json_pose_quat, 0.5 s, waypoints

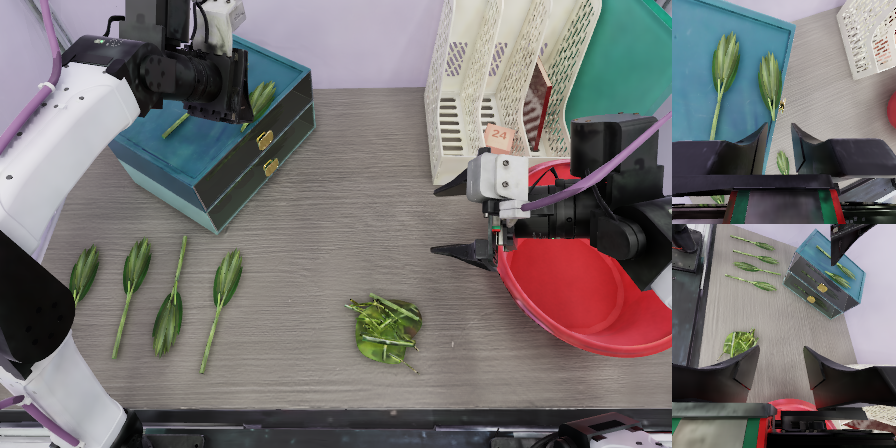R 268 -120 244, 21 90 -37, 94 -9 33, 72. L 482 171 224, 65 -33 -69, -36 -93 10, 34. Camera -7 4 707, 50 2 -86, 1 -100 -2
{"right": {"position": [0.268, -0.120, 0.244], "rotation": [0.264, -0.547, -0.622, -0.493], "gripper": 0.072}, "left": {"position": [0.482, 0.171, 0.224], "rotation": [0.118, 0.907, -0.150, 0.376], "gripper": 0.034}}

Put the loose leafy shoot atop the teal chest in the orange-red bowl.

{"right": {"rotation": [0.264, -0.547, -0.625, -0.491]}, "left": {"position": [0.488, 0.184, 0.213], "rotation": [0.107, 0.917, -0.125, 0.363]}}
